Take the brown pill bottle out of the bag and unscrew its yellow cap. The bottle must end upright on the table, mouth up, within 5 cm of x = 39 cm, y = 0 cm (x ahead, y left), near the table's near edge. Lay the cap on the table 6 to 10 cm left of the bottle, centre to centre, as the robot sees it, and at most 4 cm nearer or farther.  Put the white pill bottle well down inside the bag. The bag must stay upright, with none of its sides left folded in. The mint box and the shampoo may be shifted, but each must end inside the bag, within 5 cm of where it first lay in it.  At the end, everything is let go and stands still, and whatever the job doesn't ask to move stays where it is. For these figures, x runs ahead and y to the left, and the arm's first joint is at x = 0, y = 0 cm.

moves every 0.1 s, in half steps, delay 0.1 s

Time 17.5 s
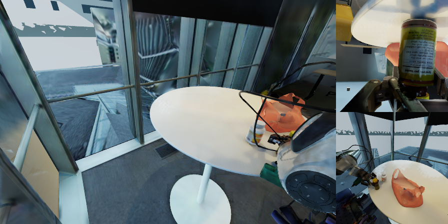C529 R618580346562531572425500566049e624451279

R502494499500500500529
R502494499502500499520
R502494499502500499510
R502494499
hold
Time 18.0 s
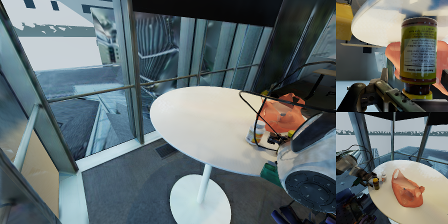C529 R618579346563530572425500566078e624450279

hold
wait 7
R501500497494498502500
R501500497489496505500
R499496498478492511500
R497496497468490518500
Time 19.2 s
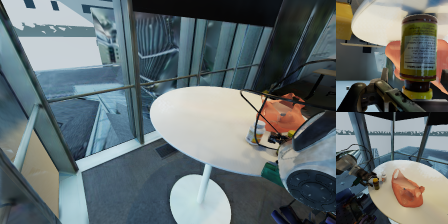C529 R617579346561535571424502564078e629448277

R497492499460486525500
R499488498455484529500
R501484497453484529500
R503484495453482529500
R502484493453482529500
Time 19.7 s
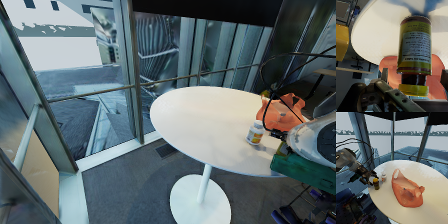C529 R616578346550559564419506558078e644442272

R501486491453482529500
R501486491453482529500
R500488492453482529500
R500490492455482529500
R498492494455482529500
